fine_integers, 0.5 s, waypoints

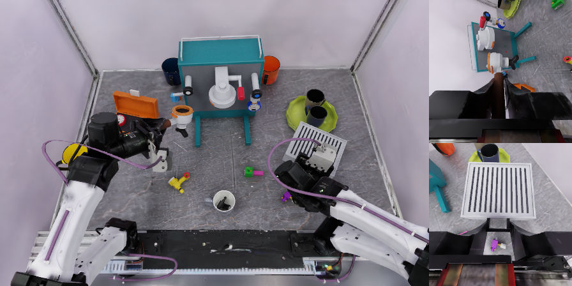R 211 -260 108, 79 -37 -50, -45 -89 -5, 52. L 270 174 285, 56 -74 -37, -45 10 -89, 22. Camera -162 11 952, 49 3 -87, 1 -100 -2
21134,-26022,10782,24851,-6263,14581,5200,26993,17418,28545,-11167,21817,-16439,2188

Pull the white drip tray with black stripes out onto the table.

19199,-34068,5724,22747,-9016,13313,1126,26993,17418,28545,-11197,21821,-16442,0
